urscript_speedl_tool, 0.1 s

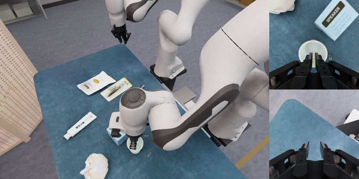R -78 603 879, 9 97 20, 91 0 -41, 26. L -1 670 238, 1 100 0, 10 0 99, 7. Camera 795, 0 79 61, 100 0 0

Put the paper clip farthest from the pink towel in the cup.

speedl(in_tool([0.035, -0.027, -0.009, -0.03, 0.02, -0.12]), a=5) # right
rq_move(178) # right
speedl(in_tool([0.000, 0.000, 0.000, 0.00, 0.00, 0.00]), a=5) # left
rq_move(254) # left
